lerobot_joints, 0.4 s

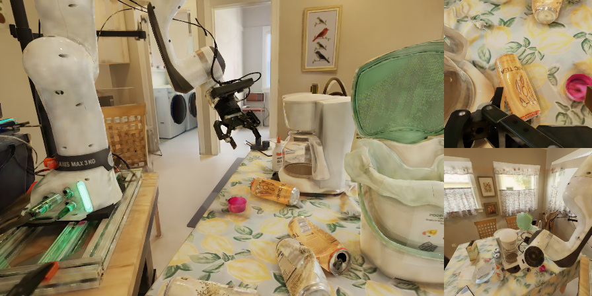R joints 9 8 22 -144 -65 127 -21, 436 115 182, 35 -57 -74, -92 -34 -17, 88. Camera 260 -633 383, 12 96 -27, 99 -14 -4
{"j1.pos": 9.4, "j2.pos": 8.1, "j3.pos": 22.4, "j4.pos": -143.6, "j5.pos": -65.3, "j6.pos": 127.0, "j7.pos": -21.3, "grip.pos": 100}

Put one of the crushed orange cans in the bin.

{"j1.pos": 10.7, "j2.pos": 16.4, "j3.pos": 22.1, "j4.pos": -140.7, "j5.pos": -76.5, "j6.pos": 127.0, "j7.pos": -25.0, "grip.pos": 100}
